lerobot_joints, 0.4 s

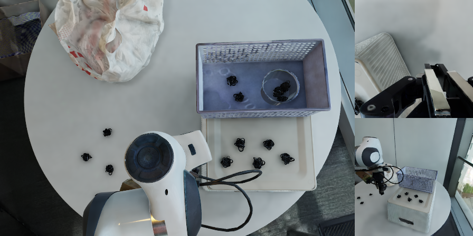R joints -3 1 9 -140 -3 143 34, 484 51 163, 2 -2 -100, 43 90 -1, 16. Camera 447 -10 933, 19 6 -98, -2 -100 -7
{"j1.pos": -2.8, "j2.pos": 1.4, "j3.pos": 9.2, "j4.pos": -140.2, "j5.pos": -2.7, "j6.pos": 143.0, "j7.pos": 33.7, "grip.pos": 18}

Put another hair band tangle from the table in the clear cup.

{"j1.pos": -8.0, "j2.pos": -2.3, "j3.pos": 3.5, "j4.pos": -125.2, "j5.pos": 0.4, "j6.pos": 123.1, "j7.pos": 19.5, "grip.pos": 0}
